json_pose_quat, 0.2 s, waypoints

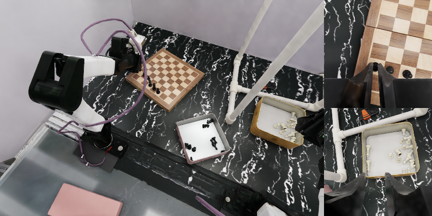R 269 -321 236, 90 -1 -43, -8 -98 -16, 30. L 375 334 77, 81 -6 -59, -7 -100 0, 8. Camera -120 -10 712, 45 20 -87, 42 -91 1
{"right": {"position": [0.269, -0.321, 0.236], "rotation": [0.046, -0.841, 0.079, -0.534], "gripper": 0.030}, "left": {"position": [0.375, 0.334, 0.077], "rotation": [0.018, 0.891, -0.031, 0.453], "gripper": 0.008}}

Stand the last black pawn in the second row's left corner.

{"right": {"position": [0.269, -0.320, 0.236], "rotation": [0.045, -0.840, 0.081, -0.534], "gripper": 0.029}, "left": {"position": [0.377, 0.334, 0.077], "rotation": [0.020, 0.885, -0.037, 0.463], "gripper": 0.002}}
